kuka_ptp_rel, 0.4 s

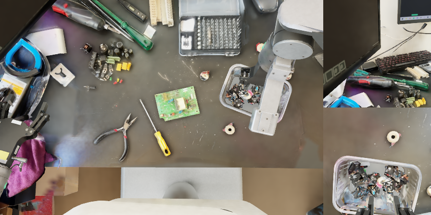R joints 99 48 -122 -109 -1 -18 65, 313 -170 90, -12 3 -99, 25 97 0, 29. L joints 76 26 -29 -126 -35 -17 -19, 261 332 155, 93 -24 -27, -25 -97 -1, 70. Camera 152 -4 855, 15 6 -99, 1 -100 -6

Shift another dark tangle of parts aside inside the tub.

R: PTP_REL {A1 2.23, A2 -4.09, A3 -2.58, A4 -0.06, A5 -9.96, A6 -16.62, A7 -4.56}
R: GRIP(29.9)
